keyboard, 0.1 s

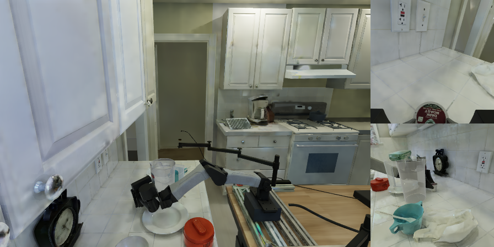R -243 631 871, -59 10 80, 79 -15 60, 40. Camera 871, 0 26 97, 100 0 0

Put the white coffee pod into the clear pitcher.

> d2 r27 s14 k2 q4 x4
